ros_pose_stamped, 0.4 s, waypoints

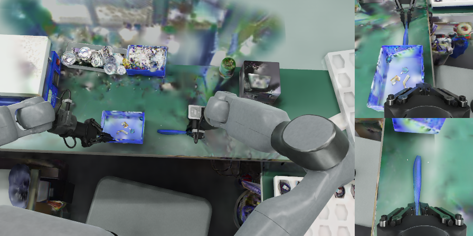R 453 -100 13, -4 30 -95, 97 22 3, 11. L 355 133 67, 11 -63 -77, -98 -18 1, 2. Camera 132 -136 1184, 30 7 -95, 23 -97 0
right_pose: {position: {x: 0.4526, y: -0.1005, z: 0.0125}, orientation: {x: -0.615, y: -0.774, z: -0.107, w: 0.109}}
right_gripper: {position: 0.0110}
left_pose: {position: {x: 0.3546, y: 0.1334, z: 0.0666}, orientation: {x: 0.721, y: -0.602, z: 0.260, w: 0.223}}
left_gripper: {position: 0.0025}

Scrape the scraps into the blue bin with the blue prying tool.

right_pose: {position: {x: 0.4523, y: -0.1004, z: 0.0113}, orientation: {x: -0.615, y: -0.774, z: -0.108, w: 0.109}}
right_gripper: {position: 0.0000}
left_pose: {position: {x: 0.3742, y: 0.1406, z: 0.0406}, orientation: {x: 0.725, y: -0.599, z: 0.261, w: 0.218}}
left_gripper: {position: 0.0000}
